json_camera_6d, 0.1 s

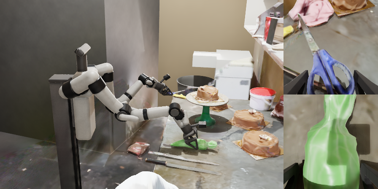R 306 278 1714, 53 82 20, -18 34 -92, 79. L 210 -12 2251, 83 44 35, 21 33 -92, 58. Base. Camera 871, 0 -94 -34
{"right": {"position": [0.306, 0.278, 1.714], "rotation": [0.827, -0.457, -0.327, -0.178, 0.339, -0.924], "gripper": 0.079}, "left": {"position": [0.210, -0.012, 2.251], "rotation": [0.518, -0.835, -0.184, 0.208, 0.332, -0.920], "gripper": 0.058}, "base": [0.000, 0.000, 0.000]}

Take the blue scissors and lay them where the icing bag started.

{"right": {"position": [0.303, 0.275, 1.712], "rotation": [0.831, -0.449, -0.329, -0.184, 0.336, -0.924], "gripper": 0.080}, "left": {"position": [0.209, -0.012, 2.249], "rotation": [0.519, -0.832, -0.196, 0.195, 0.339, -0.920], "gripper": 0.043}, "base": [0.000, 0.000, 0.000]}
